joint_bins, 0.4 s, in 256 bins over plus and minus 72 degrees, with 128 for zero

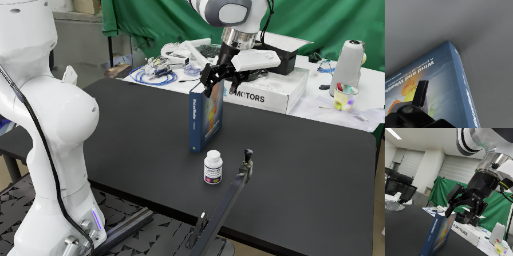R joints -9 -1 -20 -131 18 123 -97, 453 -186 274, 4 26 -97, -84 53 10, 84. Camera -397 -517 717, 76 38 -52, 44 -90 0

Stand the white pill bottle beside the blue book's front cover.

121 141 121 135 131 115 75 255
